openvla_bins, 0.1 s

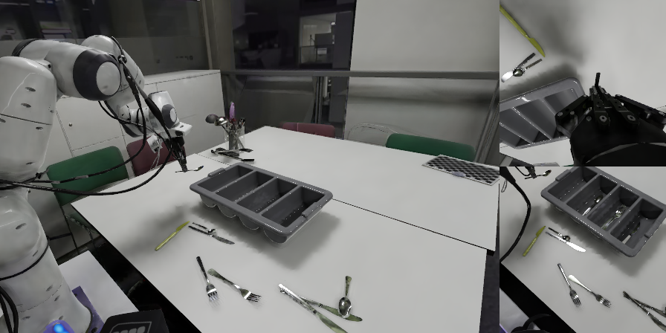R -289 10 1160, 18 85 49, -46 -36 81, 8. Camera 639, -6 -91 -42

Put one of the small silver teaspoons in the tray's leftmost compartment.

140 125 127 126 122 127 0
